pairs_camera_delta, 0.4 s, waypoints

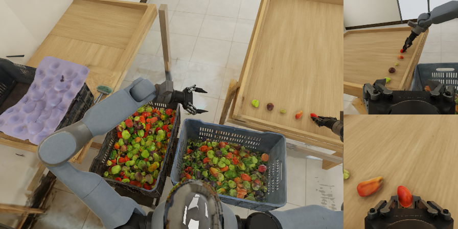R 800 16 1214, 1 -24 97, 99 -11 -4, 27. L 154 -55 953, 89 12 43, 0 96 -27, 85. Camera 1161, -8 -47 -88

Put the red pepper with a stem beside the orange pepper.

R: position x=+1 y=+3 z=+1 rotation rx=-0.1 ry=+0.0 rz=+0.1 grip=+12 | L: position x=+0 y=+0 z=+0 grip=-1
